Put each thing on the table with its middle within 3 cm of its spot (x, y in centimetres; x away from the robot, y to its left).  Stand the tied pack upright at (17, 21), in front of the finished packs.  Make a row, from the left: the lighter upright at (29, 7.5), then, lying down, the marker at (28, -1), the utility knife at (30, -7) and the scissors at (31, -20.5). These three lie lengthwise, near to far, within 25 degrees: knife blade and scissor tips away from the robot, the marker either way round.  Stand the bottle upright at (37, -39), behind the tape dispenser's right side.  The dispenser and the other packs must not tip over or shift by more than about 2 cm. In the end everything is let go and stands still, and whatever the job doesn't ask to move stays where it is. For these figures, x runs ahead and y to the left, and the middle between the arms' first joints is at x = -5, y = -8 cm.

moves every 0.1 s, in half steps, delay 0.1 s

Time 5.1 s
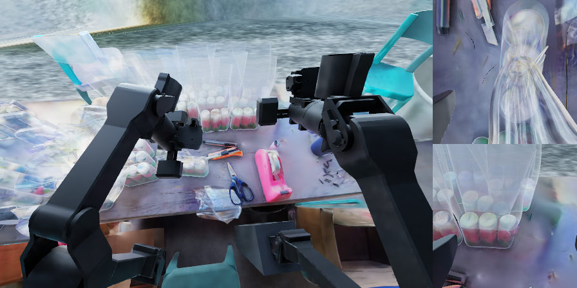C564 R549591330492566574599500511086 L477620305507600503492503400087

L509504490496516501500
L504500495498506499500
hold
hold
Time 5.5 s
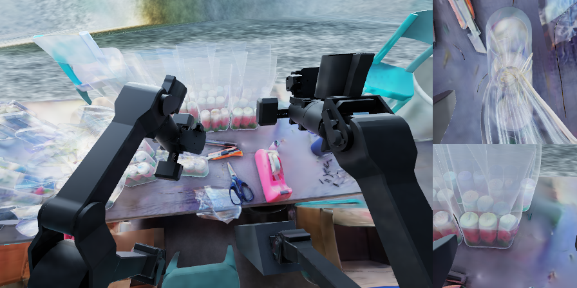C564 R549591330492566574599500511086 L479621303506600499482500402087

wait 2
R498508491492500500500 L501510502501500504484
R495514482484500500500 L501522502500498506484
R491518479478500498500 L502528501500496508500
R493516479478500498500 L502528501500496508505
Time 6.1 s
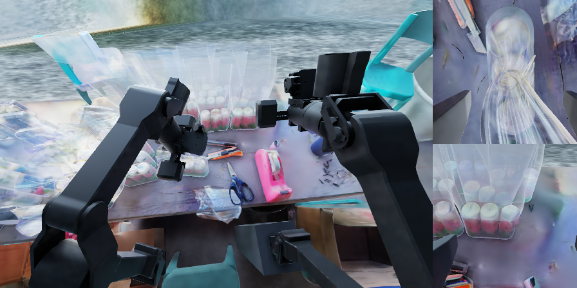C564 R548593328492572569599500511086 L479623303504600499483500402069

R494516478480498499500 L502528501500496508500
R494516478480498499500 L501530502500496508500
R492518477480500499500 L499528502502496509500
R492518477479500500500 L500526500502496507500
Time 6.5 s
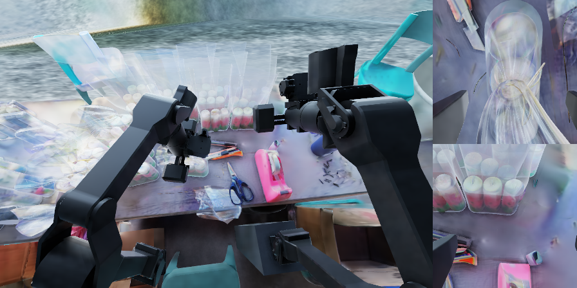C564 R547596323493581558599500512086 L480629304498600499486499401069

R493516479480500499500 L499526502
R493514479480500499500 L502528501499498504500
R494516478478500498500 L501528502
R494516478480500499500 L498528499
